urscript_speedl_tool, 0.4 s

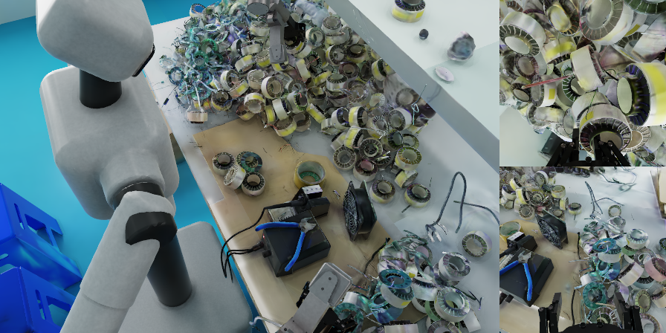R 155 761 254, 56 58 59, 72 0 -69, 70. L 158 825 1120, 47 81 35, -88 41 24, 17. Camera 1018, 0 80 60, 100 0 0

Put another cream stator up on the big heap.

speedl(in_tool([0.000, 0.000, 0.000, 0.00, 0.00, 0.00]), a=5) # right
rq_move(0) # right
speedl(in_tool([0.000, -0.002, 0.000, 0.00, 0.00, 0.00]), a=5) # left
rq_move(144) # left
